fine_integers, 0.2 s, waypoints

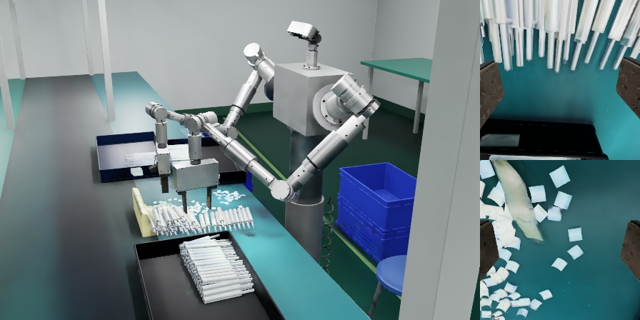R 503 -158 74, 0 0 -100, -14 -99 0, 78. L 450 143 106, 0 1 -100, -100 -8 0, 78. Camera 853 1677 856, -32 -88 -34, -94 34 0
50344,-15820,7384,-31316,2148,-27,7800,45037,14283,10581,-23037,21334,101,7800

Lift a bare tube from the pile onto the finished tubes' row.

50426,-15786,6731,-31303,2413,65,7800,45270,13817,10412,-22809,21507,22,7800
